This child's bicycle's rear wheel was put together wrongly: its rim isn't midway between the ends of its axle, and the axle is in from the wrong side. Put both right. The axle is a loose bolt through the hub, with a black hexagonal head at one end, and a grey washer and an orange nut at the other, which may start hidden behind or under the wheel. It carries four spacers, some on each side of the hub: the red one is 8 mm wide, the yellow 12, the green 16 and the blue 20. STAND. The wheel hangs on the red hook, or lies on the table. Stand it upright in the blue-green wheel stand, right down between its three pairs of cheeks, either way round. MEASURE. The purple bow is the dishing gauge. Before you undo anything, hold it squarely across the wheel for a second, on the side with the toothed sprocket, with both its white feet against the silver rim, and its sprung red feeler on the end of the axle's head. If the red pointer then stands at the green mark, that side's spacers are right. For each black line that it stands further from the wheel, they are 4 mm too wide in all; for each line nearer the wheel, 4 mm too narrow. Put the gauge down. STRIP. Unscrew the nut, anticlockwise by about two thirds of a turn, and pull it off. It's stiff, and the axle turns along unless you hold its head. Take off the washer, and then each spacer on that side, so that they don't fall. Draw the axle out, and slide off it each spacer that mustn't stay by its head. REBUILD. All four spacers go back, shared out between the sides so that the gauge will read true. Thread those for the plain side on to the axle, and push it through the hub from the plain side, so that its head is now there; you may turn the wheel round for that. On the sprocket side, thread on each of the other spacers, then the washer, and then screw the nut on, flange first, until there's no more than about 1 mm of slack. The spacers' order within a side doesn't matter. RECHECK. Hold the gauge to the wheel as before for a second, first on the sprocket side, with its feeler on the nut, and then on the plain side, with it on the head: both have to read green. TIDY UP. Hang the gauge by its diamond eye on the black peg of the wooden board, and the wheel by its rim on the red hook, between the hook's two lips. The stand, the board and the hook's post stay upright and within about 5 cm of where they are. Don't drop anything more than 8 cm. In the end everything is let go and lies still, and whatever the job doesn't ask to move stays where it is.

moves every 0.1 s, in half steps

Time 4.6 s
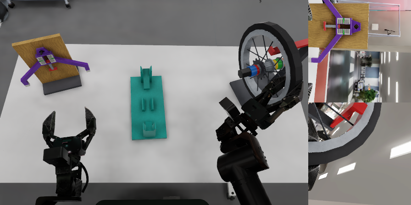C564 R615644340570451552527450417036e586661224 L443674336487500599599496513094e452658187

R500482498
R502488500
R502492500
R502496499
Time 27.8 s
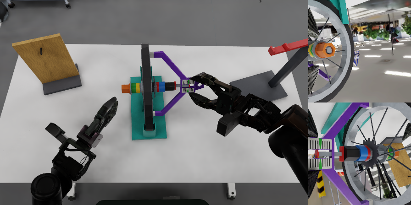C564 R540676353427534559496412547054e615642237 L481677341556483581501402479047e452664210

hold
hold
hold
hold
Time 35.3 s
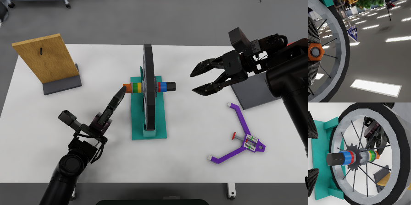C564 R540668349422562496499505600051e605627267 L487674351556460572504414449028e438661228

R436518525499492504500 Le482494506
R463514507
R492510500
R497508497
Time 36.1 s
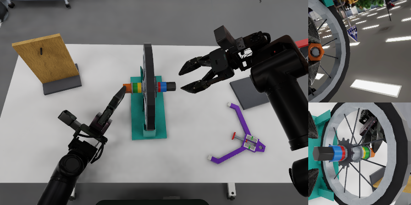C564 R531671352421561493495506600051e597626272 L487674351556460572504414449028e435661229

hold
hold
R490510498
R480518497502498500500
R470526495
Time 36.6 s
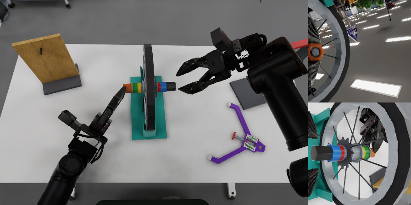C564 R529672352421561493495505600051e596627272 L487674351556460572504414449028e435661229

R468530494501498502500
R475524494
R483520494
R492510498502500500460
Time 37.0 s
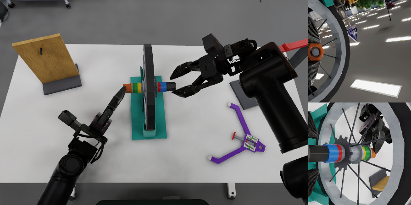C564 R524677351420560493494504600047e593629272 L487674351556460572504414449028e435661229

R496504499502500500460
R500500498500500500460
R502498500500500500473
R502498500500500500473
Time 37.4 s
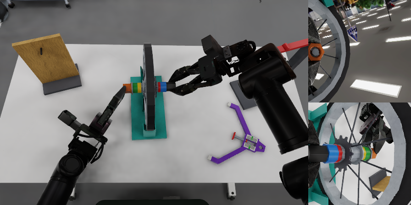C564 R524677351420560493494503600028e594630271 L487674351556460572504414449028e435661228

R502498500500500500473
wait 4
R501500502520500501490 L498500500484500498490
R501500502539500501490 L498502500469500499490
R500502500555502503490 L495500495457500498490
R500502502563502505490 L494500492449500498490
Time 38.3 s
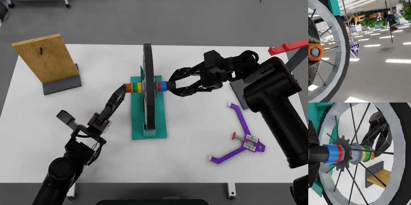C564 R524677352420558511494473596028e601635262 L487675351556478580502404472028e431660222

R500502500566502506490 L494500492449500498490
R502500500565502506490 L494498492449500498490
R502500500565504506490 L494498492447498497490
R502500500565504506490 L494498492449498498490
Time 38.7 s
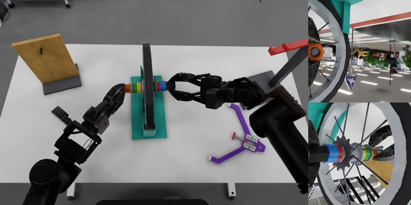C564 R523677352418544538496430572028e607641250 L486676351555510583500401512028e428659216

R502500499565502506490 L496498493449498498490
R504500499563502505490 L497498495447500497490
R506502501563502505490 L497498497447500497490
R505502503563502505490 L497500497449500498490
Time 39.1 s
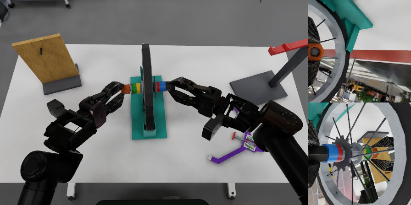C564 R523676352417518553499405531028e608644245 L486676350555540573498413549028e429660220

R505504503563504505490 L496500499449498498490
R505502505563504505490 L496500499447498497490
R507502506563504505490 L496500499445498497490
R507502506563504503490 L496500499445498497490
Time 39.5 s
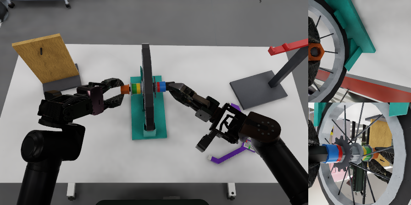C564 R523675352417492556502401489028e604646245 L485677349556561556497434575028e433660230

R505502505563504503490 L496500501445498497490e490470592
R505502505563504503490 L496500501445498497490e480458596
R503504505553504503490 L494500501455500499490
R502504507541502502490 L496500501465500500490
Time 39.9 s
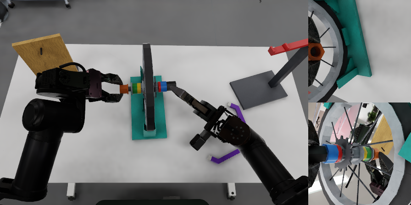C564 R524675352419467548504415447028e593648252 L484677349557576531495466594028e431653248

R501504506520502501490 L492498500480500499490
R499504506 L487496501494500499490e460476513
L476494498e443476498
L462494497
